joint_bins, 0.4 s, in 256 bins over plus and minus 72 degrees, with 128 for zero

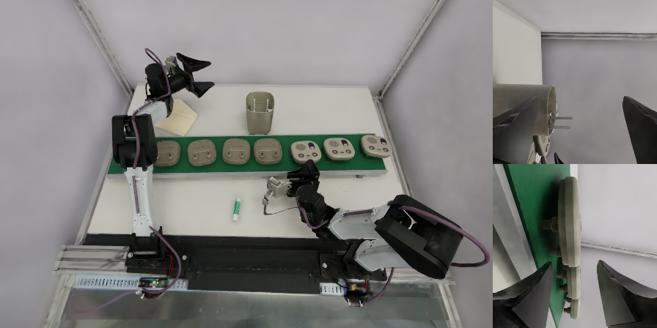R joints 51 82 13 50 42 -77, 295 -167 105, 96 12 -24, 23 3 97, 44. L joints 4 138 103 37 50 -94, 616 197 211, 69 -73 -1, 3 0 100, 88. Camera -124 11 844, 50 3 -87, 5 -100 -1

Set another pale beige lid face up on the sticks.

127 129 128 130 127 128 128 128 128 128 128 128 128 255
